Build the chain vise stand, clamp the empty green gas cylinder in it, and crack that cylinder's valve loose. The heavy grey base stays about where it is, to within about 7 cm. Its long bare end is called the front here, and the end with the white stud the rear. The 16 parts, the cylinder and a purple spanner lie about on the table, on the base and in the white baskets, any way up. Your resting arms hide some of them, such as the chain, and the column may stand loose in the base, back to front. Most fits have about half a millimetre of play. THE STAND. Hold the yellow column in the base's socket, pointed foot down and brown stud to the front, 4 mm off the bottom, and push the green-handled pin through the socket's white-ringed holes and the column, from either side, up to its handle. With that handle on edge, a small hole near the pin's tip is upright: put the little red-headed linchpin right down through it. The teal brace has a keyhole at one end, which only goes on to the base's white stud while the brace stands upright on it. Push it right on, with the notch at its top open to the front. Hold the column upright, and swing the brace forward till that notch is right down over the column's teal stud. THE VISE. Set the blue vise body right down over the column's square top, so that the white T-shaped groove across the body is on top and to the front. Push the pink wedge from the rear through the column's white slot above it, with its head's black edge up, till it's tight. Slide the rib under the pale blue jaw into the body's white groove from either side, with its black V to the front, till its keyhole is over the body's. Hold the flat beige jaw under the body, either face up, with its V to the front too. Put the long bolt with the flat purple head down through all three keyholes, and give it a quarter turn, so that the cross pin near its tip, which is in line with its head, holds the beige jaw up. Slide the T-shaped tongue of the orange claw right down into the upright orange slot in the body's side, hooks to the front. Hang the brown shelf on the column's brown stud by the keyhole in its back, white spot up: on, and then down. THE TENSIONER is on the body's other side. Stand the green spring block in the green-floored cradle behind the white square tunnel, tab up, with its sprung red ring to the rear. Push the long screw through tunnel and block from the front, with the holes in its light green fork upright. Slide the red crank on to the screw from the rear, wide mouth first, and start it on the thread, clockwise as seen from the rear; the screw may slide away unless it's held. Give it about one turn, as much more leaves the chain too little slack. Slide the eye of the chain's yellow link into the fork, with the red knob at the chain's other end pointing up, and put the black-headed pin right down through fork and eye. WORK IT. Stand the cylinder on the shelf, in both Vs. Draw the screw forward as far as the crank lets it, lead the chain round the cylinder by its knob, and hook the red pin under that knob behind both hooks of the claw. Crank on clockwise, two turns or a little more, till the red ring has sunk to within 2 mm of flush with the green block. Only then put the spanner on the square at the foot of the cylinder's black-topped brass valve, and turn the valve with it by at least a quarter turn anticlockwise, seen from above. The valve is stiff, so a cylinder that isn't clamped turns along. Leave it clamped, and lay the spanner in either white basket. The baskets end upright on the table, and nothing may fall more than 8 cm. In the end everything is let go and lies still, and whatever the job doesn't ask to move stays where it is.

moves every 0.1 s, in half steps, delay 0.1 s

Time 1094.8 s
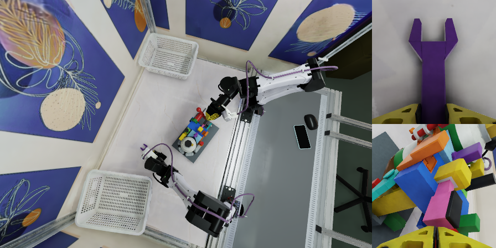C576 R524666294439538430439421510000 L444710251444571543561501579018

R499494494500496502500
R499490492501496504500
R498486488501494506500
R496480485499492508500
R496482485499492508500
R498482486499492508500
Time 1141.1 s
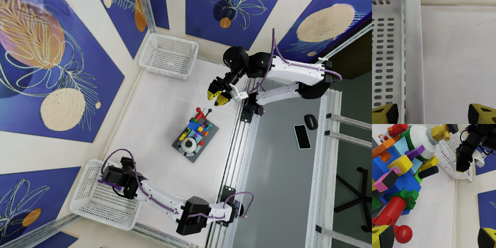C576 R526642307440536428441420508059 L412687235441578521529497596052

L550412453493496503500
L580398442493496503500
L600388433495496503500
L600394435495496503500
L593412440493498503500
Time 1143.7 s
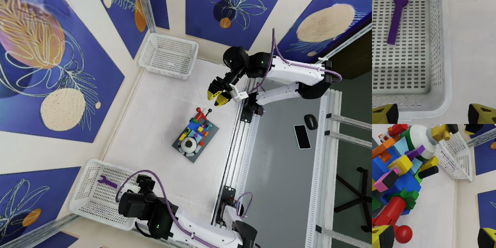C576 R526642307440536428441420508059 L444658217439577517526499596052

L507500495
L502506498
L500506500
L498504500
L496504499
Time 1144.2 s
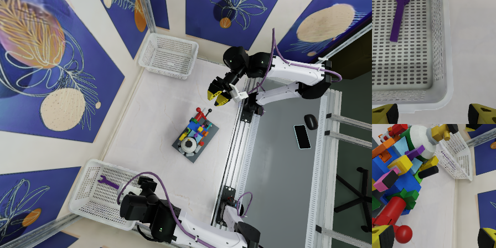C576 R526642307440536428441420508059 L446658216439578517527500596052

L496502499
L496502499
hold
hold
hold
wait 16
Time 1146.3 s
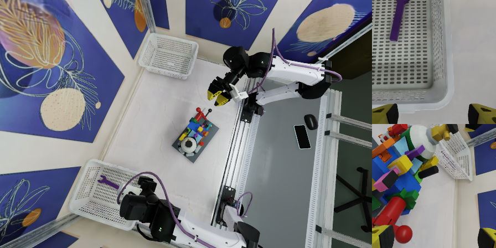C576 R526642307440536428441420508059 L445658216440578517527500596052

hold
hold
hold
hold
hold
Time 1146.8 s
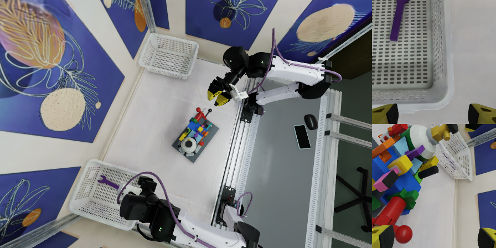C576 R526642307440536428441420508059 L445658216440578517527500596052

done
